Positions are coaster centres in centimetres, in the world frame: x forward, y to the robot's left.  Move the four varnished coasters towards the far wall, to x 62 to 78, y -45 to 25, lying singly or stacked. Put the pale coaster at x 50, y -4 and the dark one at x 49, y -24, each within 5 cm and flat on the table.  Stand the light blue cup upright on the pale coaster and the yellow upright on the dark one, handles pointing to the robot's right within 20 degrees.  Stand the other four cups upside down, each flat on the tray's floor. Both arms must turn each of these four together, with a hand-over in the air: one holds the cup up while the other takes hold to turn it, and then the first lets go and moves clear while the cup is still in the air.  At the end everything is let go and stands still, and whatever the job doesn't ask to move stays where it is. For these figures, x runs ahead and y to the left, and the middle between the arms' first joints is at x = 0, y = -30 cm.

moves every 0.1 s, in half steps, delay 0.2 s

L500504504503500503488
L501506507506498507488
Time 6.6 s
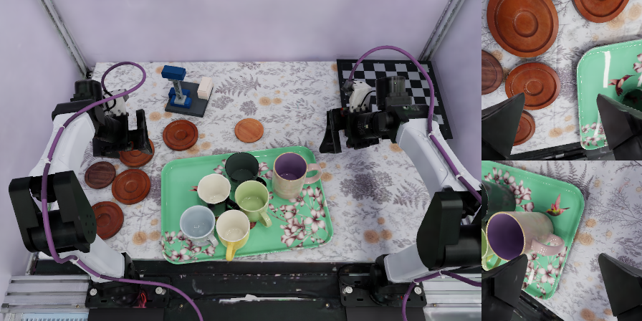C559 R551698380450575543585534540089 L421707381521589540597477500088

L503514517511496514479
L506516527520496520487
L507516543530492526479
L504510554538490532487
L501504566545488536479
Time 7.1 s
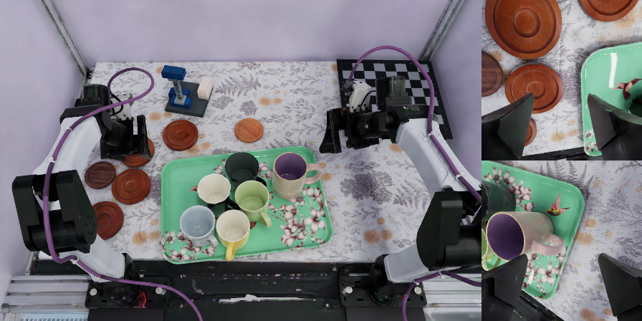C559 R551698380450575543585534540089 L422712381515590540599483499064

L498500574551486538487
L491490564542486528491
L490486561543486526490
L489480563541486525491
L495486555538488523493
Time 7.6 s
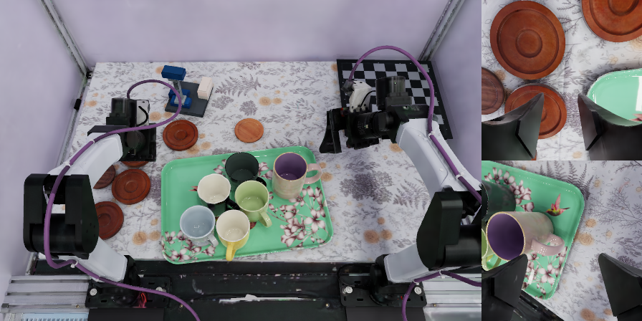C559 R551698380450575543585534540089 L424719386498585553600503500040

L499482546532490517500
L496484544528490515500
L495488540525490513500
L499496537523490512500
L501500533521492512500
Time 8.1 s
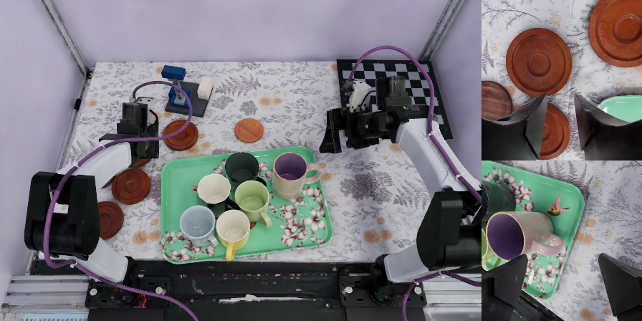C559 R551698380450575543585534540089 L424719392486575565599515504033

L500500530521492512500
L498496530521492512500
L499492526518494508500
L498488523515494507500
L498488519512496503500
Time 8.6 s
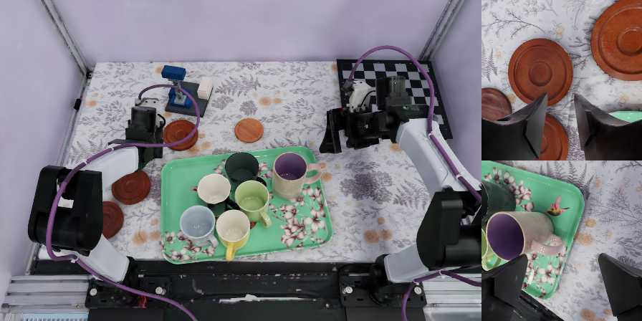C559 R551698380450575543585534540089 L424722395480569569597521508033

L500488515510496502500
L501490513508498501500
L501492512508498501500
L501494512506498501500
L501496507
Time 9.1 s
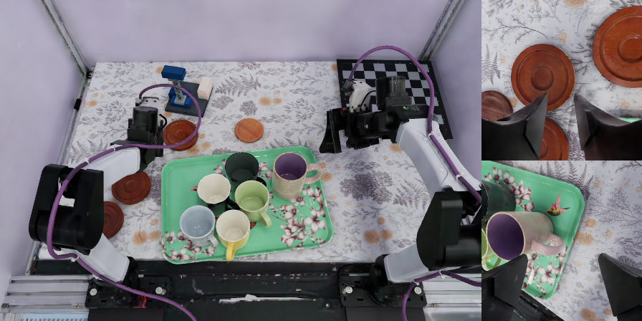C559 R551698380450575543585534540089 L424721396477566571597523510033

hold
hold
hold
hold
L500508504
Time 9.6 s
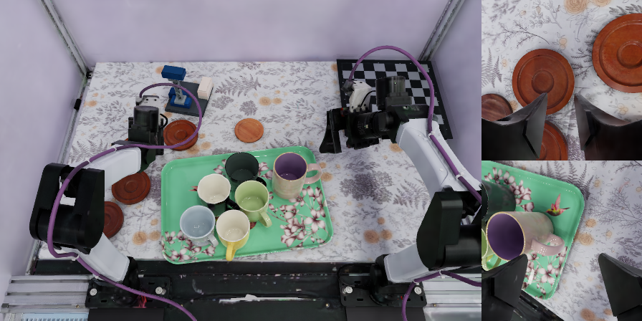C559 R551698380450575543585534540089 L424720397476564573597523511033

L502518510
L502538521
L500554529
L500556529
L499546526
L499530522507500499500
L498520514507500499500
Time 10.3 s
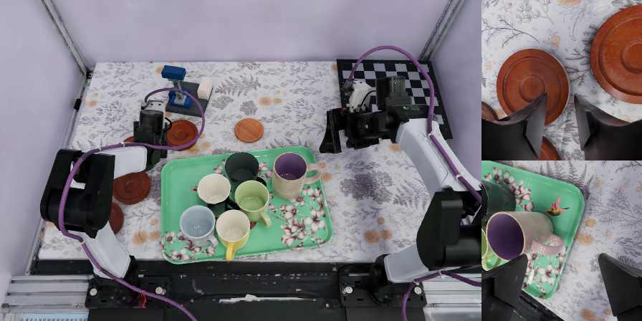C559 R551698380450575543585534540089 L424730400476566571597524510033

L496516509
L496518500
L497518497
L495520491
L496520489494502499483
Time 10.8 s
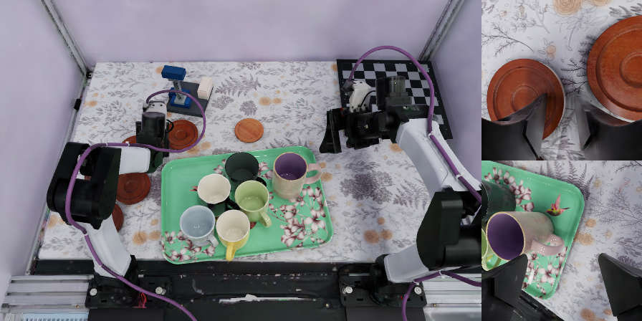C559 R551698380450575543585534540089 L425732403476562574597523512033

L497520488492502499483
L497520488492502499487
L498524484490502498500
L500522485490504498500
L502522486490504498500
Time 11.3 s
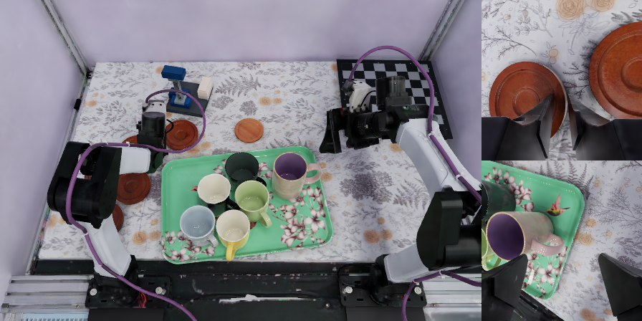C559 R551698380450575543585534540089 L424732404475561575596523513017

L502522486490504498484
L502522486490504498484
L503524484490504498489
L503522484489502500489
L503522484489502500489
L503516488489502500490
L502508490489502500490
L503488497489502500490
L504466506492502499490
L503446508492502499490
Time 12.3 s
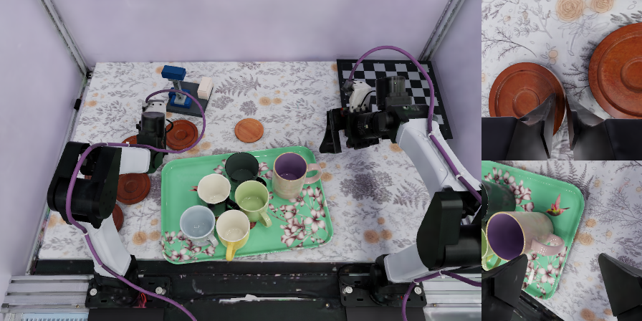C559 R551698380450575543585534540089 L424732404475561576596523513012

L502428510
L500422509
L496414514506498501490
L495416522513496501490
L492416532519496502490
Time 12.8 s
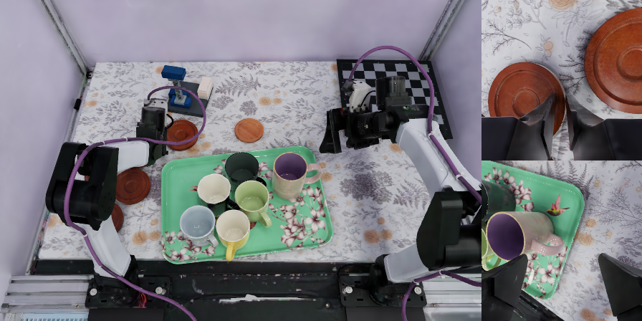C559 R551698380450575543585534540089 L425731402478570569597523507012

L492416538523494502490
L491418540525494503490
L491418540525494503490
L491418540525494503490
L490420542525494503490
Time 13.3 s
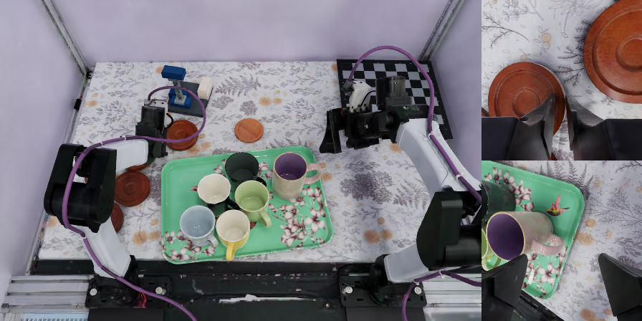C559 R551698380450575543585534540089 L426731400479572566597523505012

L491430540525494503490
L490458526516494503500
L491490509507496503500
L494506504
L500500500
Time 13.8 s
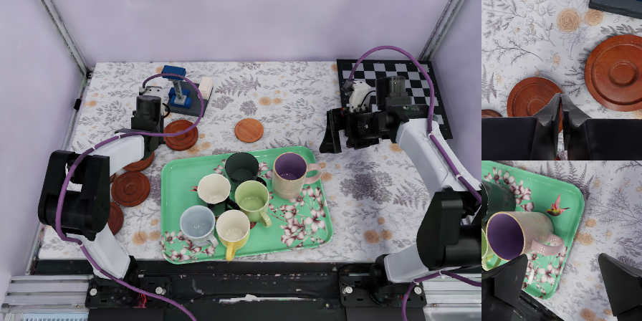C559 R551698380450575543585534540089 L425720405478565573597522510000

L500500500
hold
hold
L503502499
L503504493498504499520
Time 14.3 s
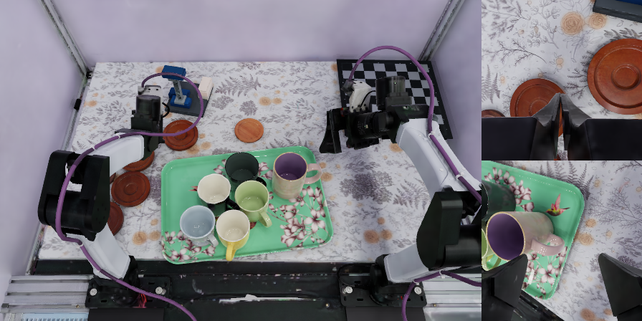C559 R551698380450575543585534540089 L425719405477564573597523511000

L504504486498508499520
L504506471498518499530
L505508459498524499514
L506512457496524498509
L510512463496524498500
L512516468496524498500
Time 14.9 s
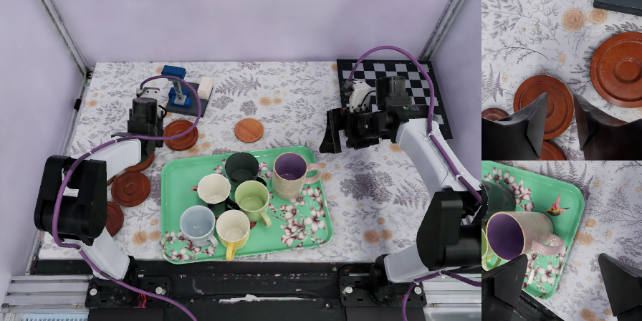C559 R551698380450575543585534540089 L424719402479563574597523507032

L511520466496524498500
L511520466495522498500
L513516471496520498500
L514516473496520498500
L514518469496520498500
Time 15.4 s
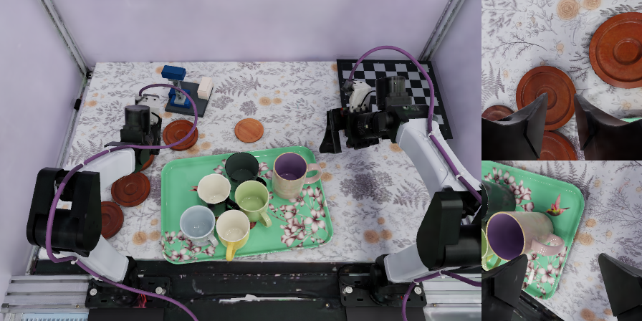C559 R551698380450575543585534540089 L423719398486564576597523498032

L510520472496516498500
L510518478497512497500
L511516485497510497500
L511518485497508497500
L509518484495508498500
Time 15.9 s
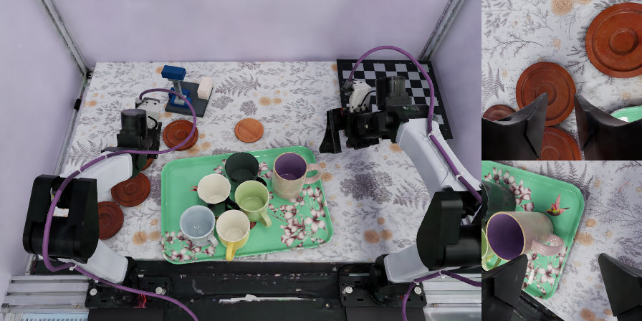C559 R551698380450575543585534540089 L424719396490564577597523493032

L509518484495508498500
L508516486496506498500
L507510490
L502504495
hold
